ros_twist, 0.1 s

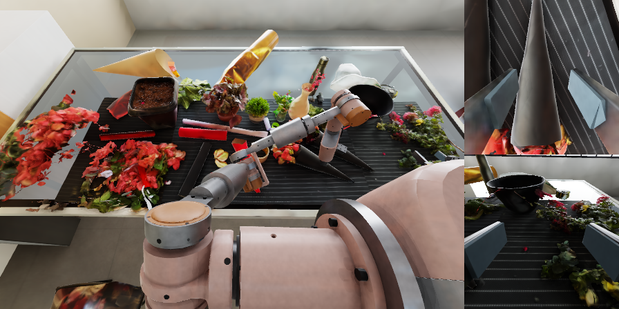R 375 -418 133, 95 -1 -33, -1 -100 1, 78. L 371 -39 107, -11 -24 -97, -90 44 -1, 50. Camera 8 320 757, 50 2 -87, 2 -100 -1

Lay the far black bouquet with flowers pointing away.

right_twist: {linear: {x: 0.000, y: 0.000, z: 0.000}, angular: {x: 0.00, y: 0.00, z: 0.00}}
right_gripper: {position: 0.078}
left_twist: {linear: {x: 0.009, y: 0.019, z: -0.001}, angular: {x: 0.07, y: -0.01, z: -0.06}}
left_gripper: {position: 0.078}
